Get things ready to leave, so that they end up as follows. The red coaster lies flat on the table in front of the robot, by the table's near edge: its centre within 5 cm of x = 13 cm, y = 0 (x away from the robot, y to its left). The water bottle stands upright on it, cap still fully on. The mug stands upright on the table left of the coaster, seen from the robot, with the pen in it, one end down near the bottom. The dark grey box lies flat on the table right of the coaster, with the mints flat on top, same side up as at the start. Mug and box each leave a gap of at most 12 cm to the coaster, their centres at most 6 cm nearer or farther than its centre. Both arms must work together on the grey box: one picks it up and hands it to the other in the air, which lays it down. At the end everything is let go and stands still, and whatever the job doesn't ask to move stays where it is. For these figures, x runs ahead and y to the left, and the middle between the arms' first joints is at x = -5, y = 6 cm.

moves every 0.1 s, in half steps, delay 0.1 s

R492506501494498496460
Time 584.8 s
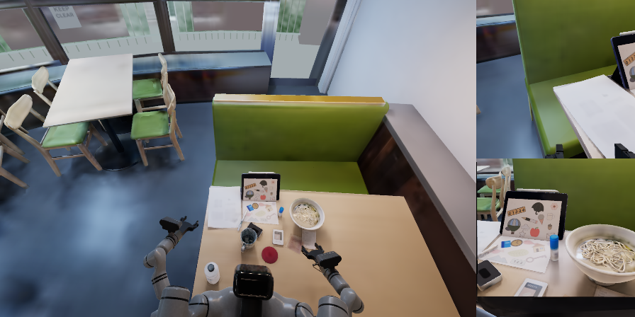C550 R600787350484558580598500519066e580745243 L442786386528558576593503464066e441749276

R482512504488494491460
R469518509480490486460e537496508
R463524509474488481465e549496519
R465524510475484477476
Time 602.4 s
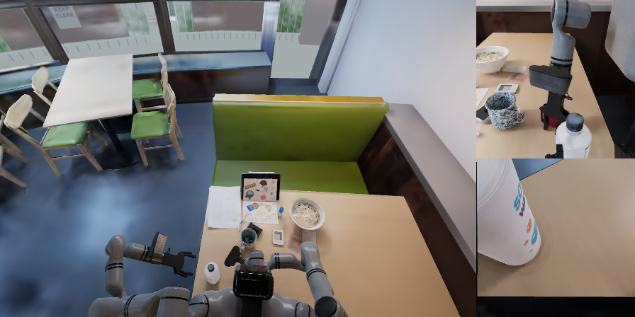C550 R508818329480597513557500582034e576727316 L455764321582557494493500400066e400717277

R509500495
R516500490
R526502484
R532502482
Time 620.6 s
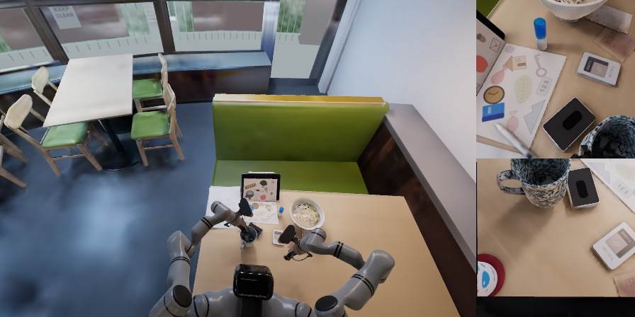C550 R571793341487598512570500571034e623698301 L520794376541590512526501404006e449723327

L461508450
L452510443
L452508443
L452510441
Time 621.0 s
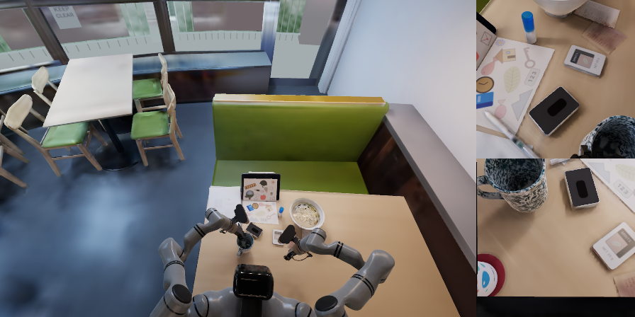C550 R571793341487598512570500571034e623698301 L514794366541590512526501403006e440728322

L453508440
L451510439
L465508459
L465508459
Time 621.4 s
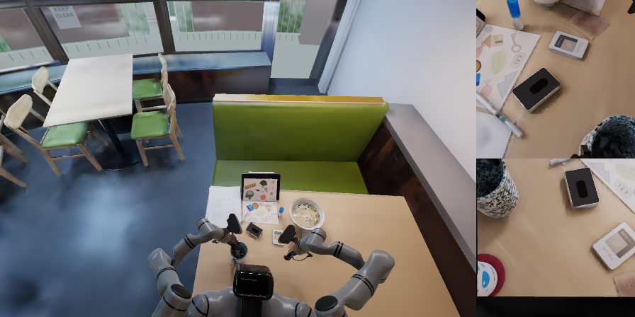C550 R571793341487598512570500571034e623698301 L506795355541590512526501404006e431732313

L463504449
L454510436
L466508459
L466506459
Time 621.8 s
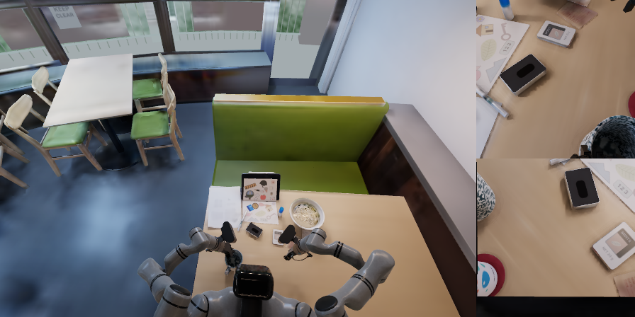C550 R571793341487598512570500571034e623698301 L499795345541590512526501404006e424733304

L463504449
L459508443
L468508458e483506451
L476510468e489506457
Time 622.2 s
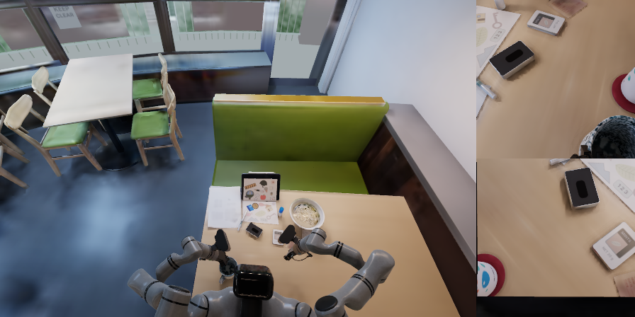C550 R571793341487598512570500571034e623698301 L492795336541591512526501404006e418734295

L482512472
L485510476
L486510479
L488508483
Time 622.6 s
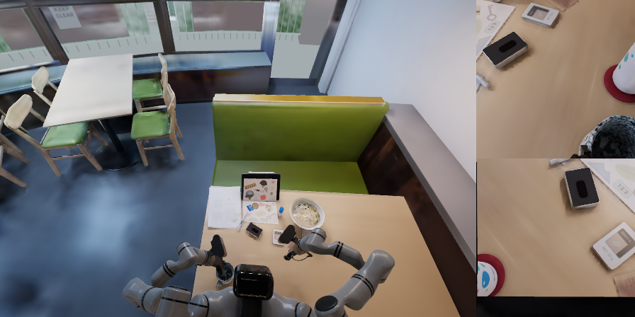C550 R571793341487598512570500571034e623698301 L489797331540591512527501404006e416734288

L493506487
L498510494
L501514497
L501516497
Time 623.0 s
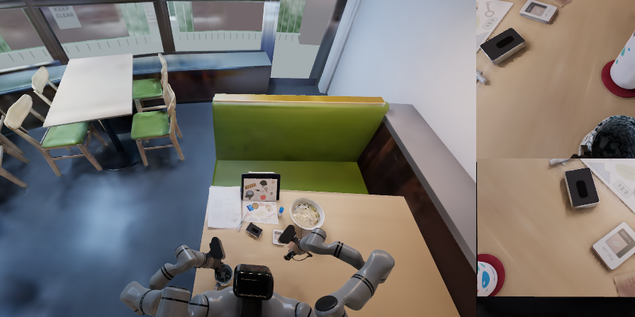C550 R571793341487598512570500571034e623698301 L487799329540591513527501404006e415734285

L503516497
L503510497
L501504497497500499522
L503502497499500498522
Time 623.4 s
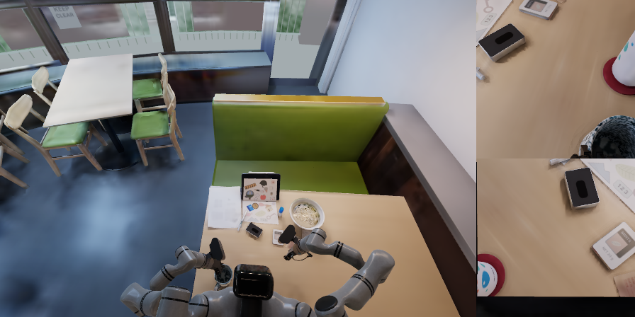C550 R571793341487598512570500571034e623698301 L487801329540591512527501404007e415734284

L501502497500500500518
L499504496
L499504496
hold
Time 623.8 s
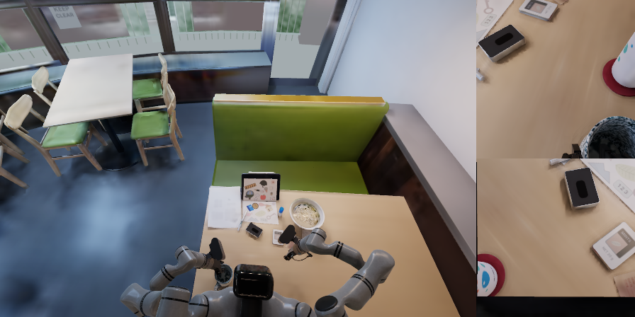C550 R571793341487598512570500571034e623698301 L487801329541590512527501404027e415734284

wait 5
L493482498
L483464495
L488452521504492499500
L494450544505484496500
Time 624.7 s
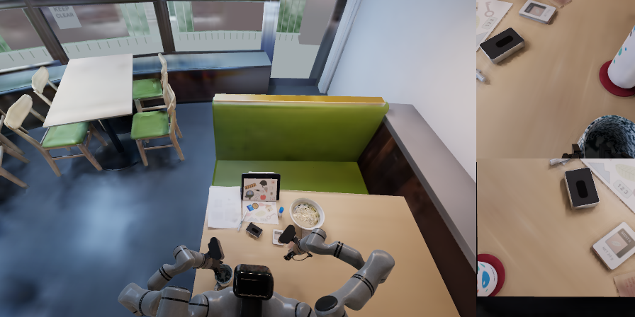C550 R571793341487598512570500571034e623698301 L486796329541590513528501404027e414733284

L513470561506480494500
L523496566506478494500
L533506569507476491500
L525502540504486492500
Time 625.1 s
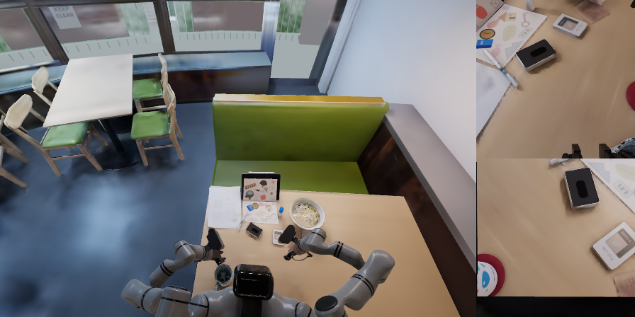C550 R571793341487598512570500571034e623698301 L488792341541588522542503409027e416734288

L522508539504484492500
L526516556506478492500
L529518560506476492500
L531520559506476492500
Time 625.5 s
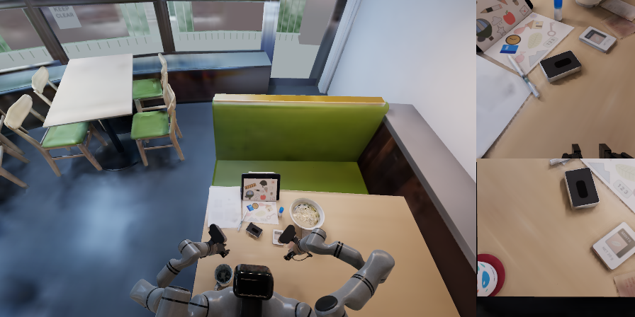C550 R571793341487598512570500571034e623698301 L492795351542585531555504416027e422739288

L532524561507474491500
L531522557507476491500
L533522556507476491500
L529526560507474491500
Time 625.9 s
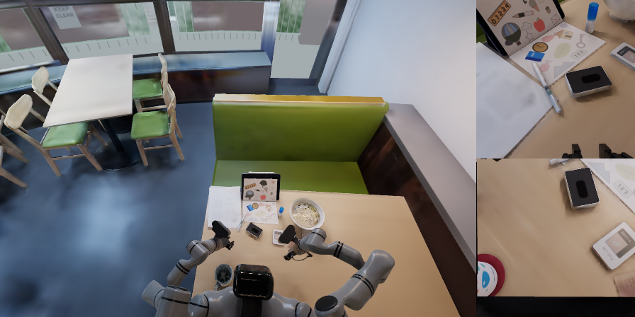C550 R571793341487598512570500571034e623698301 L497800363539582542569504428027e431744288

L533522556505478490500
L527518548506480492500e523504517
L523512543506482494500e510498522
L515510535505490496500
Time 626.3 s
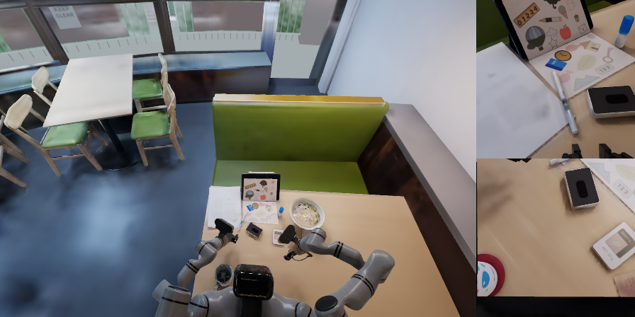C550 R571793341487598512570500571034e623698301 L503805374536578551580502440027e439747289

L511506530505490496500
L511504524503490497500
L510504516501494497500e494492519
L507502514501494497500e481488526
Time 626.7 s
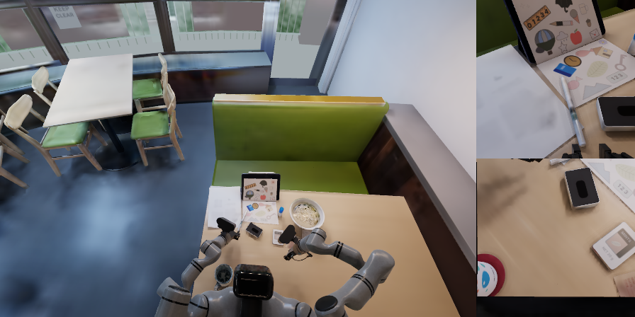C550 R571793341487598512570500571034e623698301 L505808379534576555584501446027e442747291

L500502519504496499500
L500502519504496499500
L503504516501494497500
L507502514501494497500e498494518
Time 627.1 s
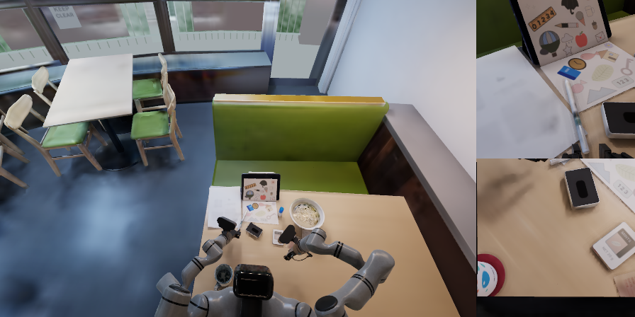C550 R571793341487598512570500571034e623698301 L506809381533575557586501448027e441746294

L505500509e491492516
L498496507
L495498504
hold
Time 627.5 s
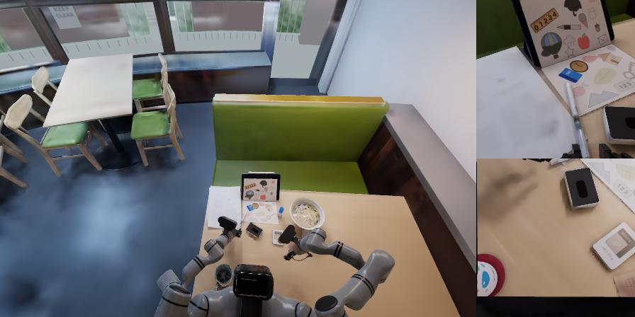C550 R571793341487598512570500571034e623698301 L507809383533575558587501450027e441745296

hold
hold
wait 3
L504502505
L506504511
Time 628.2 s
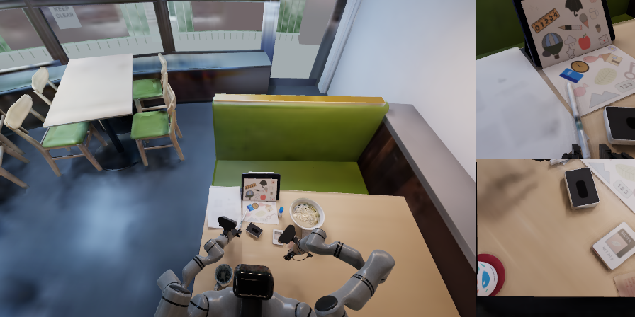C550 R571793341487598512570500571034e623698301 L506809383533575558587501450027e441745297

L508504510500502500500
L510502509e490486525
L508504512e487484530
L503504514503504501500
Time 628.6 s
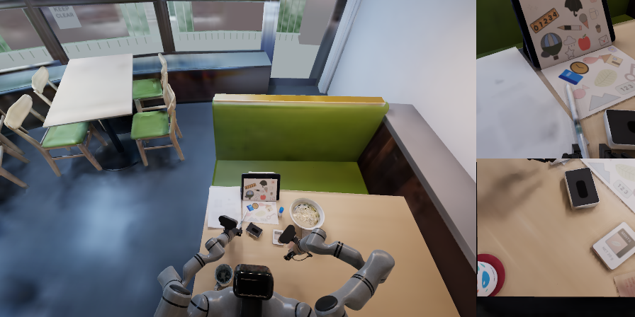C550 R571793341487598512570500571034e623698301 L508810385533575558587500450027e441744300

L506504511
L506506511
L508504510
L510502509e498488524
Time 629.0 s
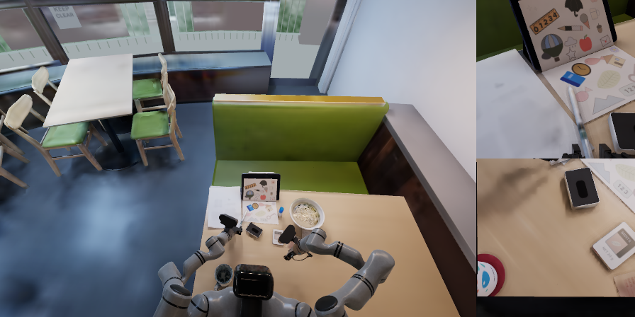C550 R571793341487598512570500571034e623698301 L508811387534574558586501449027e440742303

L510504509500504500500e497484527
L505504513
L505504513
L508506512
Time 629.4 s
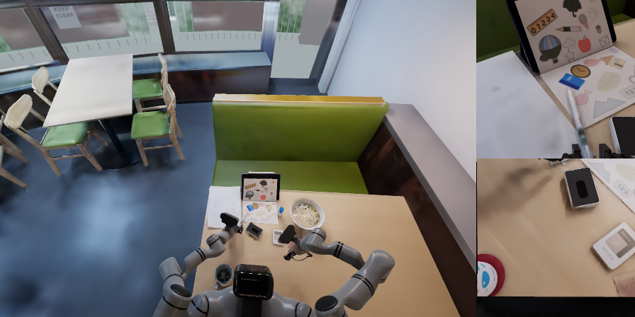C550 R571793341487598512570500571034e623698301 L509812389534574558585501448027e440740307

L512504509
L511506507e502490518
L512506509499502498500e503488520
L504506511
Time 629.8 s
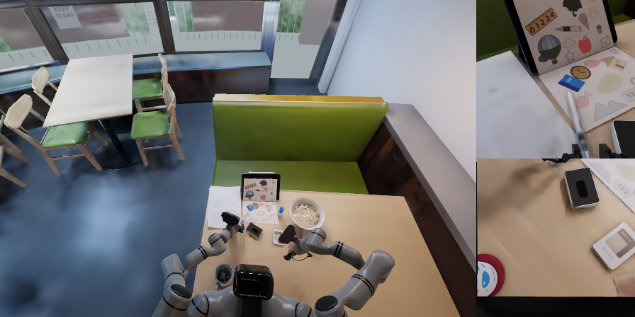C550 R571793341487598512570500571034e623698301 L511813391535574557585501447027e442739309

L503506509
L507508508
L508508506
L507506502
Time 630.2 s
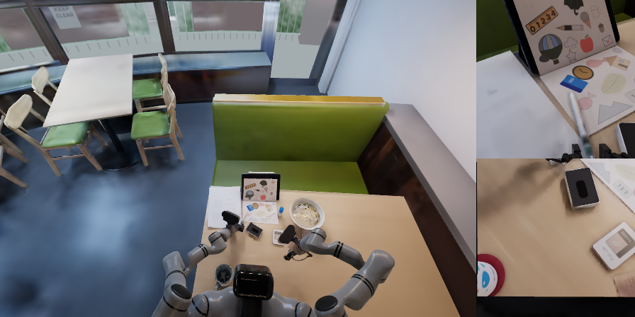C550 R571793341487598512570500571034e623698301 L512815393535574557585501447027e443738311

L504504501
L504504499e500492511
L504504499e498492511
hold
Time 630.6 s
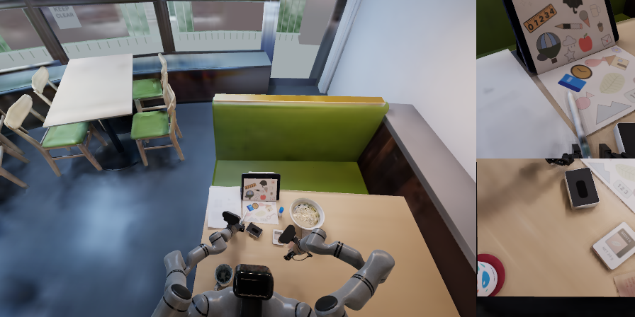C550 R571793341487598512570500571034e623698301 L513816393536574557585500447027e444738312

L499502503
L500504500
L500506500
L502506499
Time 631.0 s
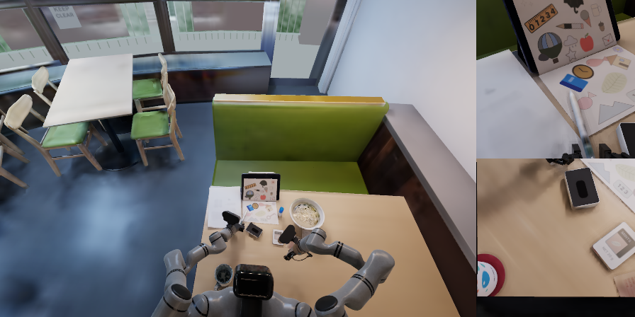C550 R571793341487598512570500571034e623698301 L512816393535574557585501447027e443737313

L503506497
L505504496
L503504497
L501506497
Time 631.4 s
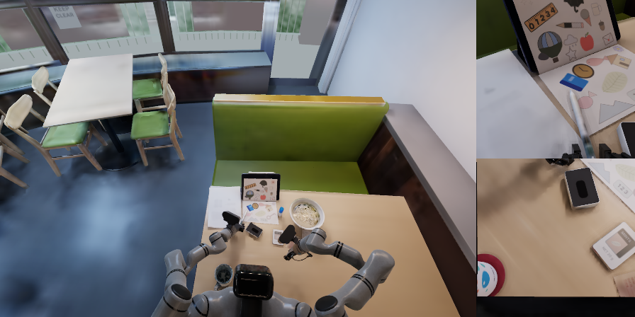C550 R571793341487598512570500571034e623698301 L512817394535574557585501447027e444737313

L501506497
L501508497e501494508
L500500500
L500500500500500500500
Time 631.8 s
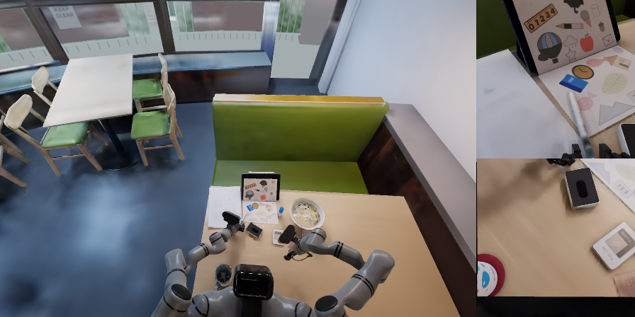C550 R571793341487598512570500571034e623698301 L513817394536574558585500447027e444737313

hold
hold
L499500498
hold
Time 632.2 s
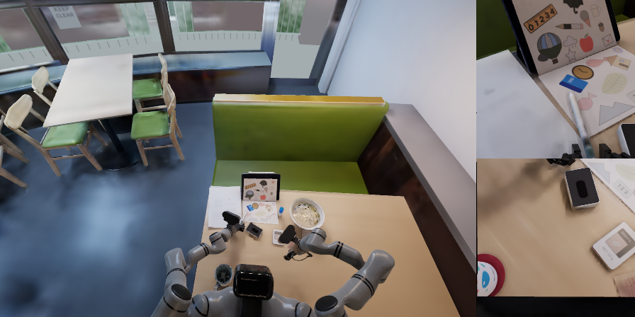C550 R571793341487598512570500571034e623698301 L512817394536573558585500447027e444736314

L499500498500500500472
L500500500500500500472
L500500500500500500484
L500498500500500500490
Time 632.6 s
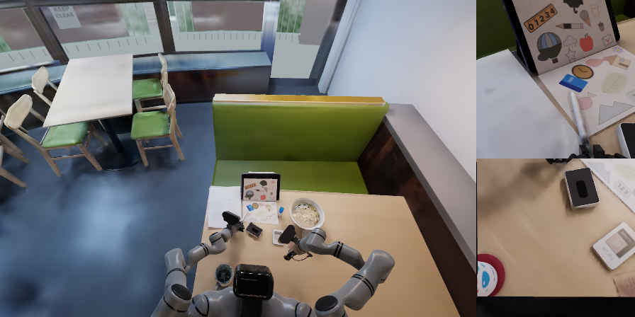C550 R571793341487598512570500571034e623698301 L512817394536573558585500447010e443736313

L500498500500500500490
L502498499500500500490
L500492500
L501484502
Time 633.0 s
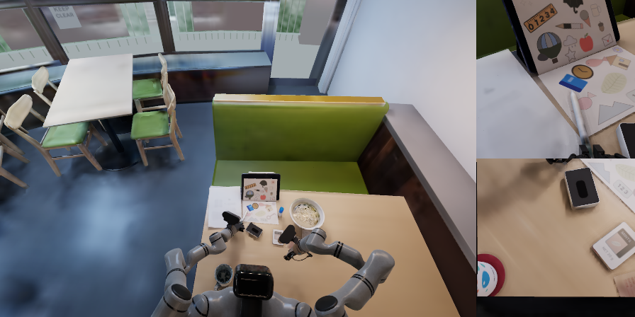C550 R571793341487598512570500571034e623698301 L513817393536574557585500447010e443736314

L499472503
L496462501
L499474503
L494494502
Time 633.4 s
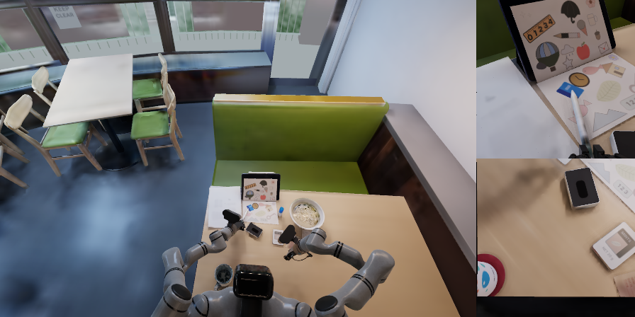C550 R571793341487598512570500571034e623698301 L513811393536573557585500447010e441735314

hold
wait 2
R497502503 L493492486496498501490
R494504506503502501500 L490482472491498503490
R486506515503506503500 L482474455486496507490
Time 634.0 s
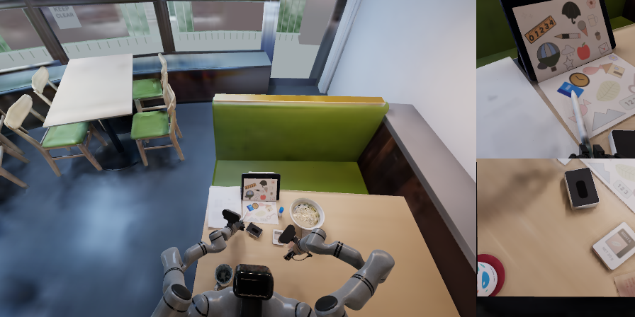C550 R571793342487598513571500571034e623699301 L512809391535575556585499447010e440735314

R481508517503508503500 L477468447484496510490
R483508517505506502500 L483470451486496507490
R482508515505504502500 L478470450486496507490
R484508514505506502500 L478466444484496508491
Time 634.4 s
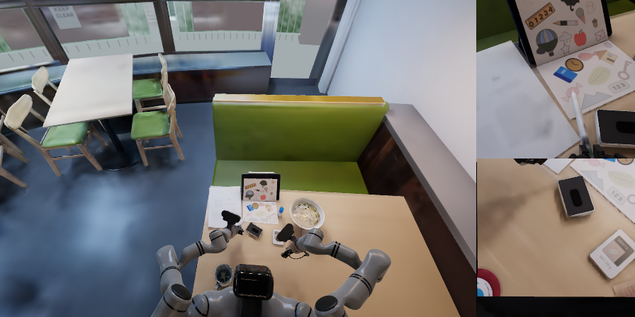C550 R568794345487598516574499567034e622701302 L509804381530582548587498450010e436732316

R482508515504506505500 L479464442484496508490
R486504509 L485476465489498506491
R488506508503506503500 L487476464489498506491
R486508514505508502500 L483468451486496509491e507496508
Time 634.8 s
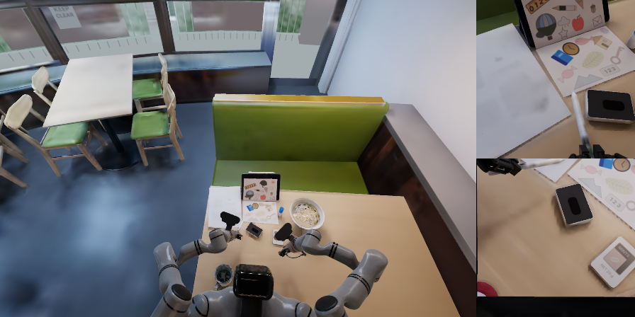C550 R565795348485597519577499564034e620703303 L505798371525588540588497453010e435729318

R482508515505506502500 L483462440484498510491e510496511
R488506508 L490478459489498504491
R489506510503504503500 L490478461489498504491
R486506514503506503500 L482470449486496507491
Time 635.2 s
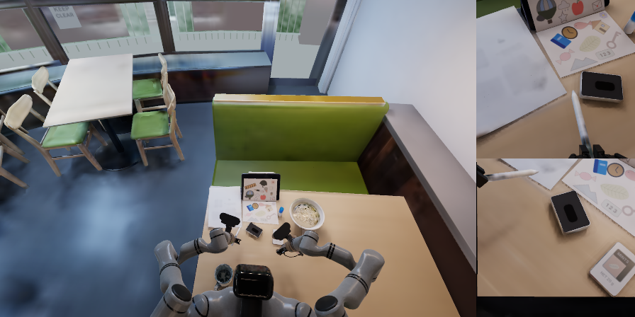C550 R563797350485596523579498561034e619706303 L502792361519593532589497455010e436728320

R484508514503506503500 L483462440484498508491
R488506508 L489476463489498506491
R487506511503504503500 L489476463489498506491
R486506514505506502500 L484468448486498507491
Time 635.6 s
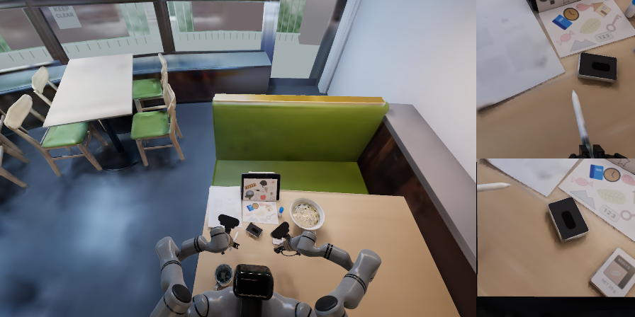C550 R561798353484595525581498558034e618708304 L499786351514596523591497458010e438725323

R484508514506506504500 L483462438484498508491
R488506508 L489476462489498506491
R488506508503504501500 L490478461487500507491
R488508513503506503500 L487472445484498508491
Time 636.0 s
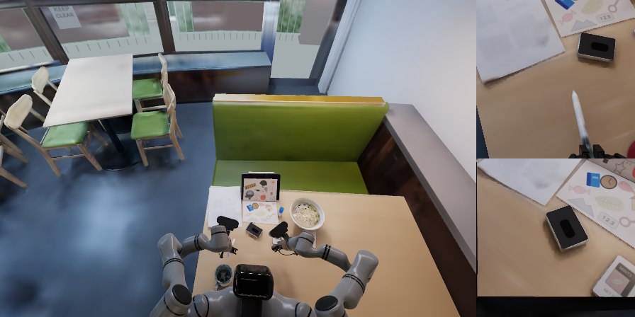C550 R558799355483594529583498555034e617711304 L496780342509599514592497461010e441723326

R484508514503506503500 L486466435482498509491e510462528
R489506510503506501500 L492478458487500505491e496458525
R486506509503504503500e490522497 L487480464487498507491
R484508514505506502500 L483476447481494511491
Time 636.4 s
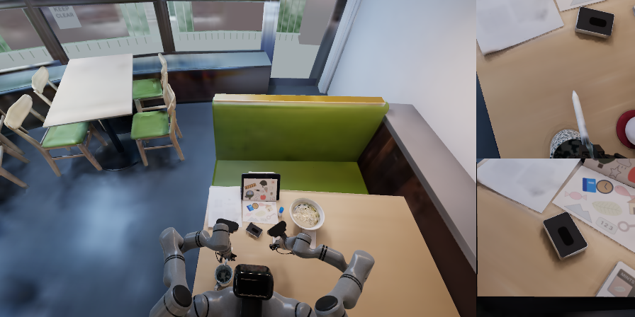C550 R556800358483593532586498552034e615714304 L493775331504600502593497464010e443717330

R486510514505508502500 L485474440478498510491e511466519
R482510515505508502500 L488482436474496511491e505464520
R479512520506510504500 L484486436471494514491
R483510512503506503500 L491492457480496509491
